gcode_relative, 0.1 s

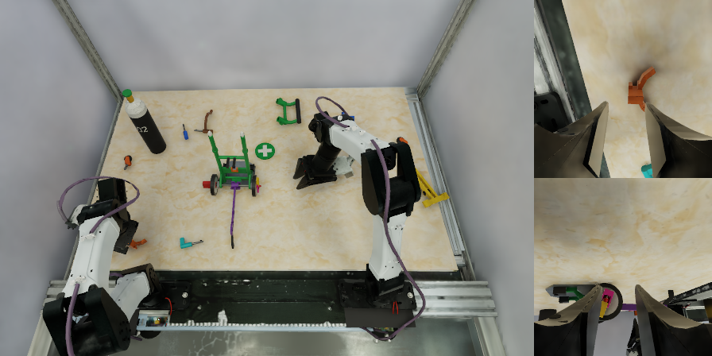R 331 -112 53, -13 28 -95, -97 -22 7, 34. L 135 397 67, 6 50 -87, 98 -17 -3, 39. Camera -158 -46 946, 49 4 -87, 1 -100 -4

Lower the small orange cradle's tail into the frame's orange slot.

T1 G91 G1 X0.0 Y0.0 Z0.0 A0.0 B0.0 C0.0 S34.3
T2 G91 G1 X0.5 Y0.2 Z-4.1 A0.1 B-0.1 C-0.2 S39.4
